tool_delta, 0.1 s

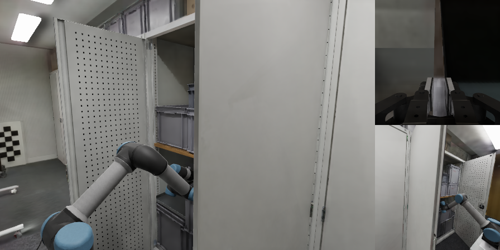R 92 599 1387, 63 48 61, 70 0 -71, 14. Camera 728, 0 14 99, 100 0 0

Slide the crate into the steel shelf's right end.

R506528509499501500486
